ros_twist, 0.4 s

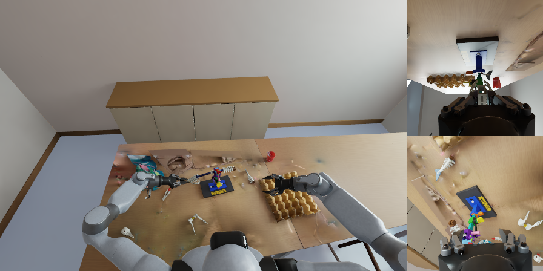R 420 -267 319, 37 58 -73, -93 30 -23, 68. L 542 156 170, 16 -90 -40, 98 18 0, 16. Camera -54 53 1290, 66 -1 -75, -4 -100 -2

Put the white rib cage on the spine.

right_twist: {linear: {x: 0.000, y: 0.000, z: 0.000}, angular: {x: 0.00, y: 0.00, z: 0.00}}
right_gripper: {position: 0.069}
left_twist: {linear: {x: 0.011, y: -0.062, z: 0.037}, angular: {x: 0.27, y: 0.04, z: 0.00}}
left_gripper: {position: 0.000}
